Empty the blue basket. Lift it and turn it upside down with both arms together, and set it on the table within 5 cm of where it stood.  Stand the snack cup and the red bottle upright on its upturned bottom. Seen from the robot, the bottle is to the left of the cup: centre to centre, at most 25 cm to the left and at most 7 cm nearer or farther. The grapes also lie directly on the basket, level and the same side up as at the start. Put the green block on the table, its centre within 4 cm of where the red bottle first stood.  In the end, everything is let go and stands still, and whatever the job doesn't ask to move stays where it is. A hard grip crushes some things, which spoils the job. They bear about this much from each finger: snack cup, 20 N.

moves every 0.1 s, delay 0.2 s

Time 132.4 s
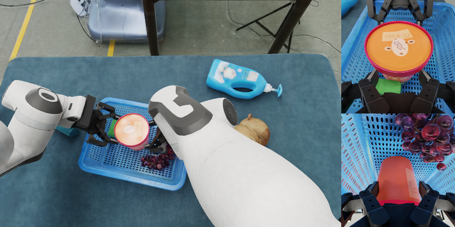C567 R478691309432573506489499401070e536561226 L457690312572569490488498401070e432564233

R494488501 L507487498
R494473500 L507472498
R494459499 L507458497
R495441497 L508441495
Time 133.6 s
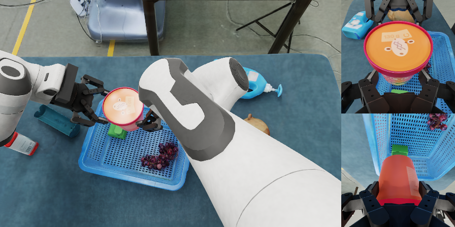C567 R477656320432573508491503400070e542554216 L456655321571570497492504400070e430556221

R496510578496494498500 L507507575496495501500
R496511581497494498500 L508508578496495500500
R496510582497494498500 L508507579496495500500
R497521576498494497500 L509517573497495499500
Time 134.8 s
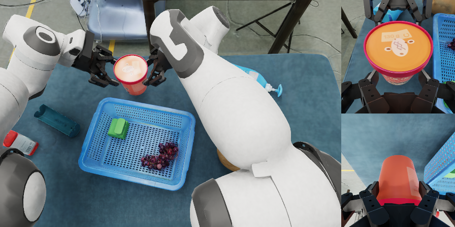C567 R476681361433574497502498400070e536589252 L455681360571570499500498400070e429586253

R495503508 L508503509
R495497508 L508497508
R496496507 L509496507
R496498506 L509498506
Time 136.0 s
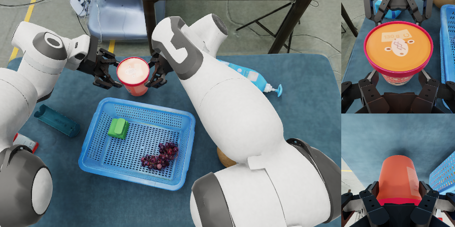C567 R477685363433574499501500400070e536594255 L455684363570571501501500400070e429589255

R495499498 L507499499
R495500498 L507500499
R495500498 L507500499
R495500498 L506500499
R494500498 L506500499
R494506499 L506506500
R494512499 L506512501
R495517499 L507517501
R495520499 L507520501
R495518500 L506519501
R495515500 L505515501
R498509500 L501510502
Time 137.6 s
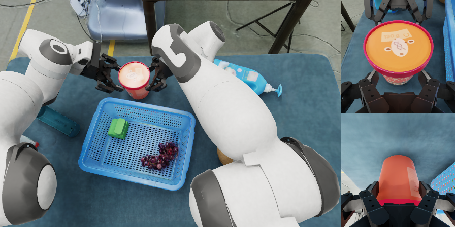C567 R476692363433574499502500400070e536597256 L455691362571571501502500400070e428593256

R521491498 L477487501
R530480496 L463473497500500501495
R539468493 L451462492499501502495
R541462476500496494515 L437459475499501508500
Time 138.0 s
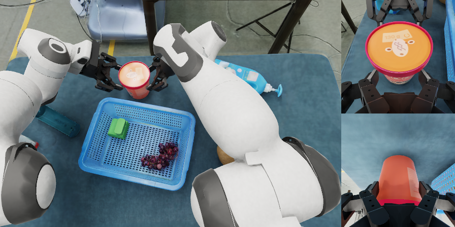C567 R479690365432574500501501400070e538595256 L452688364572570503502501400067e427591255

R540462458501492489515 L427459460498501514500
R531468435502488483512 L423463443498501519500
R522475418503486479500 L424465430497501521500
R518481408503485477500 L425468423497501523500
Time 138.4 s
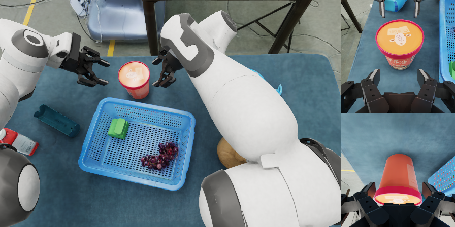C567 R484681361436577498508504400085e539588251 L437679361565576504502503400065e424584251

R517486404505485475500 L426470421498500524500
R520491404506485475500 L428471421499500524500
R524494404507485476500 L429471421499500523500
R526499406506486476500 L429471421499499523500
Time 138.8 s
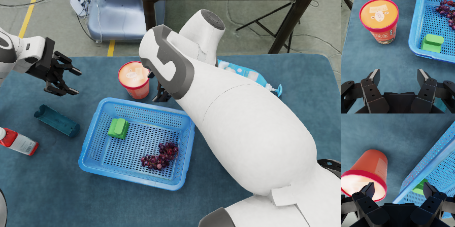C567 R482677336457590493530506405085e536570236 L414669342544590501501501400065e424568237

R528503407506487477500 L429471421499499523500
R527506410506488477500 L430471422500498523500
R526509413507488478500 L432471423500497522500
R525508423506490481500 L440474429500497519500
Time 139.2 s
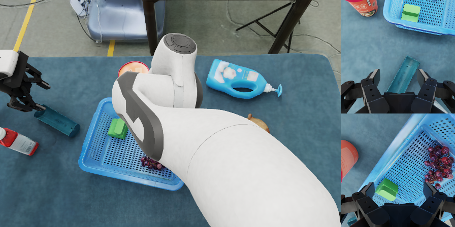C567 R483678313480598494549504413085e535559222 L393661324522598500499500400065e424557222

R525507432506492484500 L447477435500497517500
R525505448505495488500 L458482445500497514500
R526503461504498491500 L466486453500497512500
R525500476503501495500 L478492465500497508500
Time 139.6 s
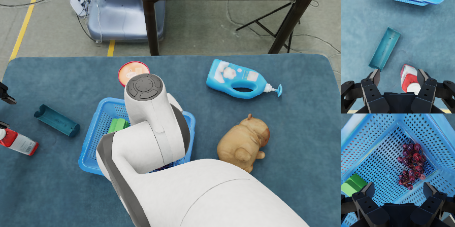C567 R483681296495600497560501420085e536554213 L379654311507600500499500400065e423551210

R524499485502503497500 L487497474500497504500
R523499491501504498500 L491500480500497503500
R522499493501504498500 L491501483499497502500
R521499494501504498500 L491501485499497502500
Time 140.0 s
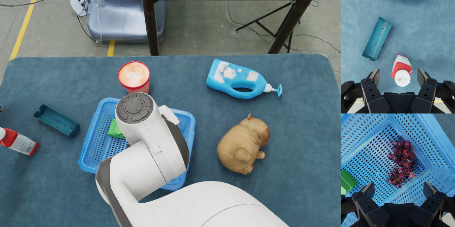C567 R485681292499600499562500422085e537553209 L376652306502600501499501400065e422549203

R521500494501504499500 L491500485499497502500
R518499494501504499500 L493499487500497502500
R512499494 L496499490
R505499495 L499498495
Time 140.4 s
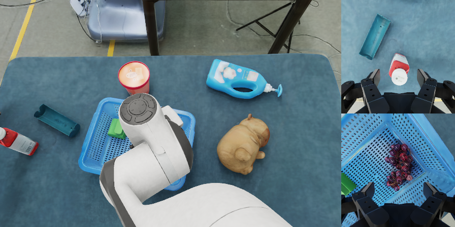C567 R489681292500600500560500420085e538552208 L374653303500600499501499400065e422549202

R500500497 L501499498
R498500500
R498501502 L500501502
R499501503 L499501502
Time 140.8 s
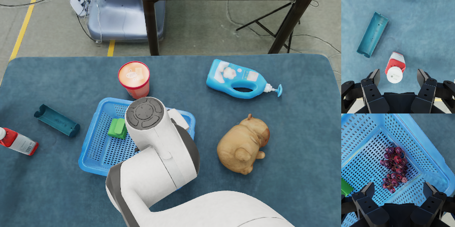C567 R490681290500600500559500419085e540551206 L374652302500600500502500400065e421548199

R500501503 L498501502
R500501503 L498501502
R500501503 L498501502
R499501503 L498501502
R499501503 L498501502
R499501503 L498501502
R498512504 L490505504
R497523504499502500500 L482509506
R496544505499503500500 L475524510
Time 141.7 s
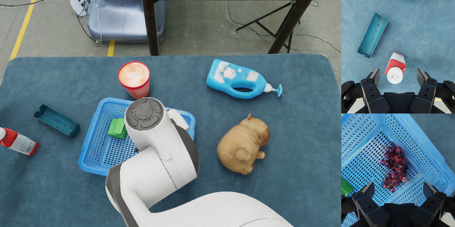C567 R490681290500600501559501419085e538552208 L374652302500600500502500400065e421549201

R494560506499505500500 L472537514
R494564504499504500500 L479544513
R494562502498503501500 L487546511
R493549502498503502500 L494538508499502498500
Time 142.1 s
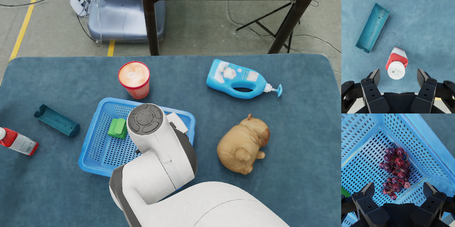C567 R490693291501600502557501418085e534555213 L367660303498600500503500400065e421550206

R492537502498502502500 L498530507500503498500
R493522503499502502460 L499517506501503498460
R493511503499501503460 L500508505501502497460
R494504503499502503460 L501503504501502497460
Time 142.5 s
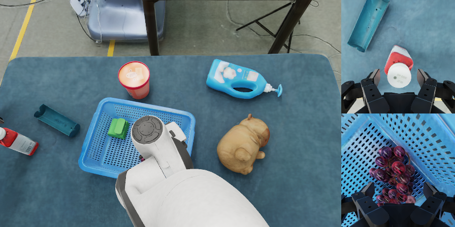C567 R490707291503600501556499417077e528560220 L366671304497600499503499400056e421553214

R494501502499502503460 L501500504501502497460
R495501501499501503460 L501500503501502497460
R496502500499501503460 L501501503501502497460
R496492499498501502460 L501495503501502498460
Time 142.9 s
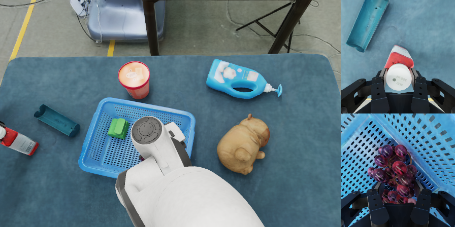C567 R489707292501600501555500417047e527561221 L365671304498600499503499400040e421553215

R497482499499500501460 L502489503501501498461
R496460500499499500460 L502477503
R496439499 L502465502
R497421501498498500490 L507456509
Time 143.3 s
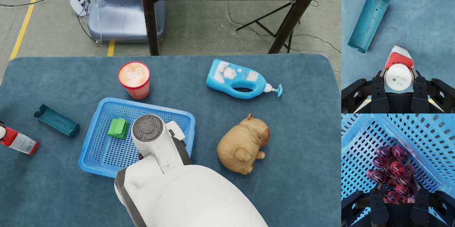C567 R488705293500600501554501416047e529560220 L365670305499600500502500400039e421553215

R499410503499497499490 L512450516
R512422521499486499490 L519458529
R525439539500476498490 L525469539
R539465559500467497490 L529482547
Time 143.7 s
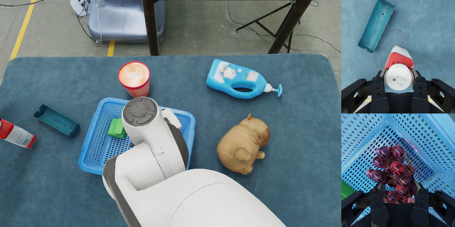C567 R484684296498600501557502418046e534556215 L367661311501600501500501400039e421553215

R547485573499461496490 L530492553498498501490
R548498580499458495490 L529498557497497501490
R544505585498456495490 L527500558497497501490
R539507586498455496490 L525498559497497501490
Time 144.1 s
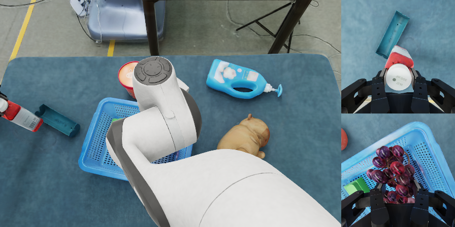C567 R495673315497600502582504443046e538556218 L376656325501600502499502400039e423556220

R536505587498455496490 L524496559498497502490
R533506586498455497490 L524495560498497502490
R532507586498455497490 L525494560498497502490
R525527569498465497490 L525497558498497501490
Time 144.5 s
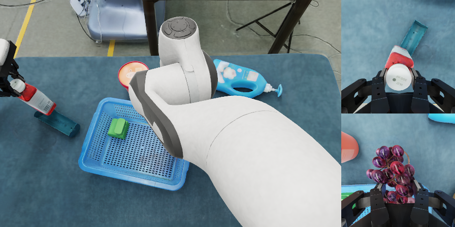C567 R507675340498600502599502485046e538566233 L383658342501600502498502400039e425564233

R519547553498474497490 L524500556498496501490
R509563531498484496490 L516510542498496501490
R502570517498490496490 L508519529498496502490
R498557511499494496490 L501519516498497501490
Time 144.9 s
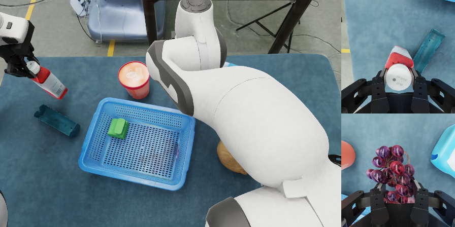C567 R514686357497600500599503513046e539580247 L391659358501600501498501400039e426573243

R498542509501496497490 L498515507498497501490
R500519509501497497490 L498505504499497501490
R502503508502497497490 L499496503500497501490
R503493508502497497490 L500491503501497501490
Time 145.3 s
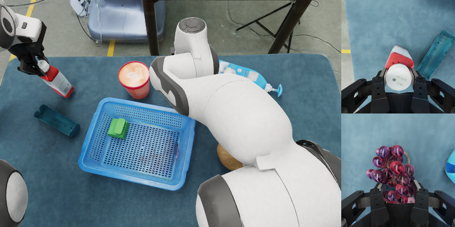C567 R512704358498600498599503516046e538590253 L391667361501600499499499400039e425580248

R503491506502497497490 L501490503501497500490
R503492505501497497490 L501490502501497500490
R504494503501497497490 L501491501501497500490
R503495502501498498490 L502493500
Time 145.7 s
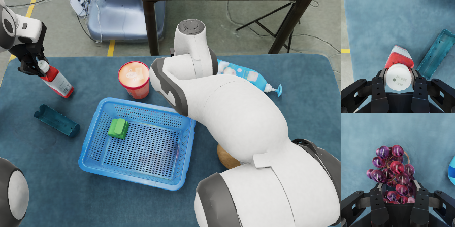C567 R512704359498600499599502517046e538591254 L391667361501600500499500400039e425580249

R502497500 L502495499
R501498499 L502496498
R501498498 L501497497
R500498498 L501497497
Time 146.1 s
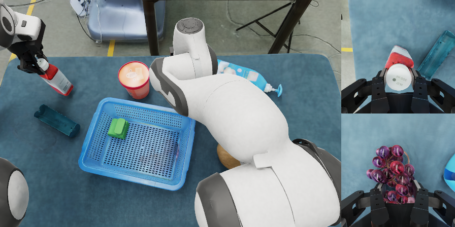C567 R513703360500600500598500519046e538591254 L391666362500600501501501400039e425580249

R500498498 L501498497
R500498498 L501499496
R500498498 L500500496
R500498498 L500500496
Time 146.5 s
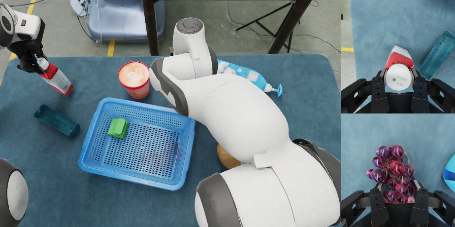C567 R513703360500600500598500519046e538591254 L391665362501600501501501400039e425580249

R500499498 L500501497
R500500497 L500501497
R501500497 L500501498
R501501497
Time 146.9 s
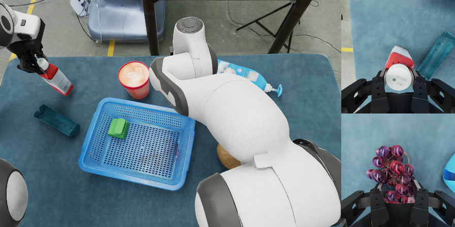C567 R513702360500600501598500519046e538591254 L391665362501600500502500400039e425580248

R501501497
R500500497
R500500498
hold
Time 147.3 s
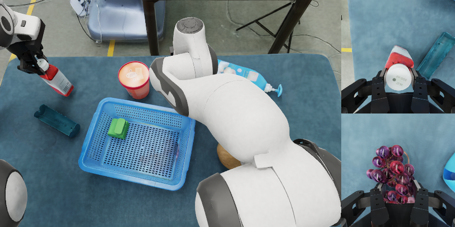C567 R513703360500600500598500519046e538591254 L391665361501600500501500400039e425580248

hold
hold
hold
hold
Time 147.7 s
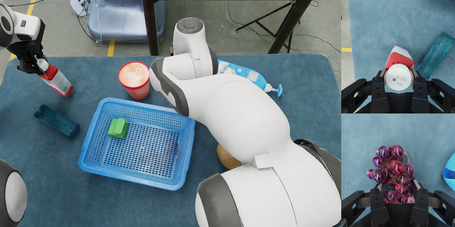C567 R513703359500600500598500519046e538591254 L391665361501600500501500400039e425580248

R499506504 L499506505
R499512507 L498512509
R499517507 L498517509
R499522507 L497521509
R498522508 L496521510
R498520510 L496520510
R497516512 L496515509
R497512513 L496511509
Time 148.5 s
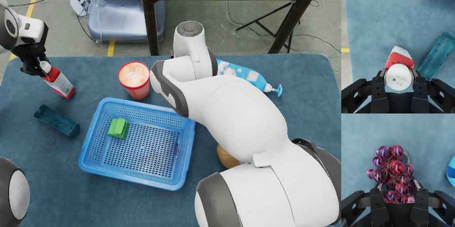C567 R514707358500600498598500519046e538592254 L392669361500600499501499400039e425581249

R498512513502500500539 L496508508501500500526
R498512513502500500539 L496507508501500500526
R498512513502500500539 L496507508501500500526
R498512513502500500532 L496507508501499500519
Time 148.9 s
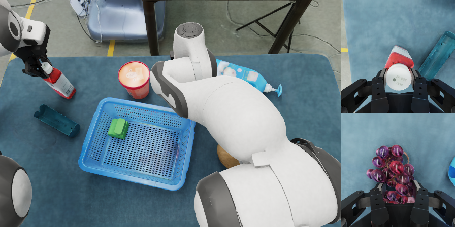C567 R513707358500600498598500519053e538592254 L392671362500600499501499400046e425582250

R498501513502500500523 L497497505501500500509
R498490511502500500514 L499488502
R499468506502500500505 L508472492500506500490
R500449501 L517459481499513500490
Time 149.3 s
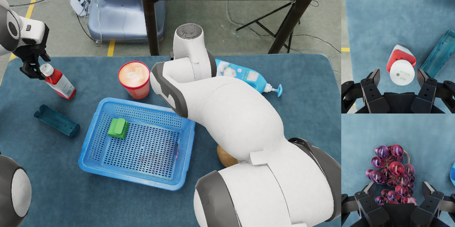C567 R513708359500600498598500519085e538593255 L391669363500600500501500400065e425581249

R502436483501502503465 L536465465498529500490
R504429466499505505465 L552477450498542500500
R507434441498508509468 L564494439497551499500
R508443421498511513478 L569506434498556499500
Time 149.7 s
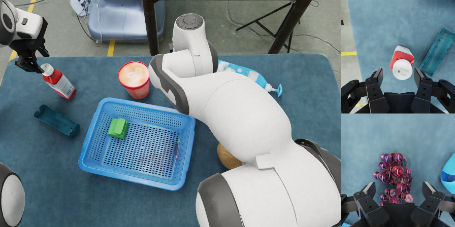C567 R513695361498600502598501518072e540586251 L397660361499600502481501402055e427575245

R508452407498513516487 L567514432498558500500
R509457401499514517500 L563518432499558500500
R510464398500514518500 L560521432499558500500
R511468397501514518500 L558524433500558500500
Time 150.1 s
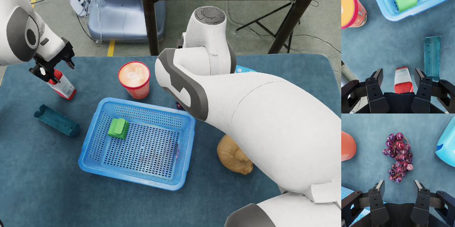C567 R515679341483598500598517505050e546567235 L422663346500600500426500433055e432563233

R512475397502514517500 L557528434500557500500
R513480397502515517500 L556531436500557500500
R513485405503514515500 L549530441500552500500
R512487413503513514500 L543528448500547500500
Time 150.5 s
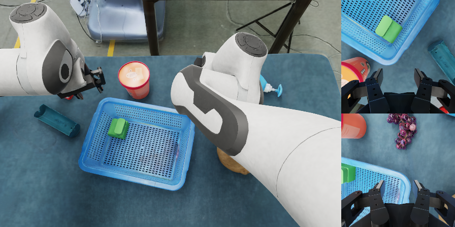C567 R517673318467594502594533493049e551554217 L440670333500600500403500477055e434558225

R510489432503511510500 L529520459501536501500
R508490448503509508500 L518513468501528501500
R506492467504506505500 L506506479501517501500
R504493481503504503500 L498500486500510500500
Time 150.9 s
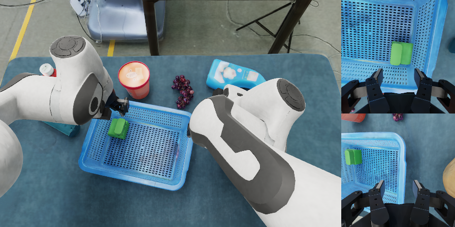C567 R520672298456590505588544483049e552548200 L454679322500600499402500518055e436556221

R503495490503503502500 L494498491500505500500
R502495495503502502500 L494497493500504500500
R501496497502502502500 L494498493
R501496497502502502500 L494499492
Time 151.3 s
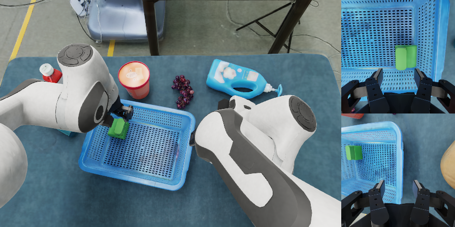C567 R521671294456589507588545483049e552547194 L455679321500600500403500524055e437556220

R501497496 L494499493
R501497497 L495499495
R501498498 L498499498
hold
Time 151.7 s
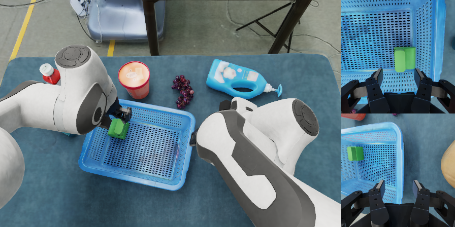C567 R521670294454589509587546482049e552547193 L454679319500600499404500526055e436555219

L502500501
L502501501
R498501501 L502501501
R498501500 L502501501
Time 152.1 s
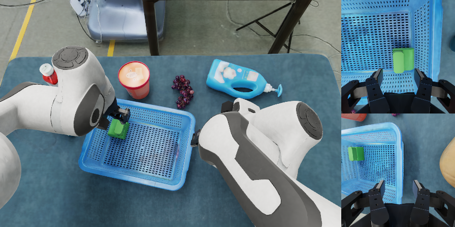C567 R522670293454588510587547482049e553547191 L453679319500600500404500527055e436555218

R498501501 L502501501
hold
hold
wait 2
L501509502501498504500
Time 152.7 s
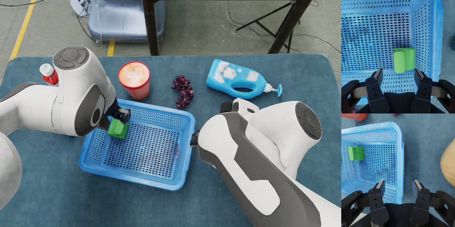C567 R521670293454588510587547482049e553547191 L453679319500600500404500527055e437555219

L502516503502498508500
L501532503503497512500
L501546504504496513500
L499549504503497510500
L496548505502497507500
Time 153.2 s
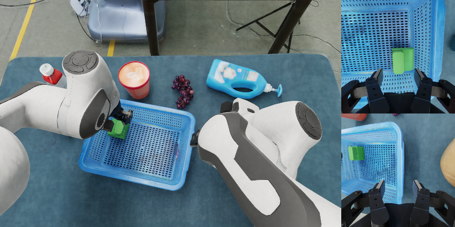C567 R521670293454588510587547482049e553547191 L454684319492600502404492526055e438556221

L494538505501498504500
L492530506501498503500
L494518506501498502460
L496509506501498502460
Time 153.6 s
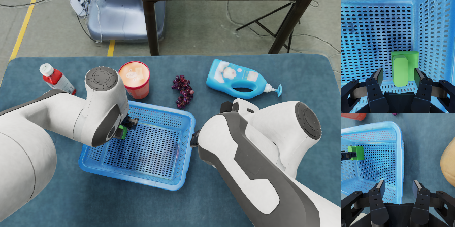C567 R521670293454588509587547482049e553547192 L454697318488599502404488525055e441560227

L498504506501498502460
L499502506501498502460
L499502506501499502469
L498503505501499502476
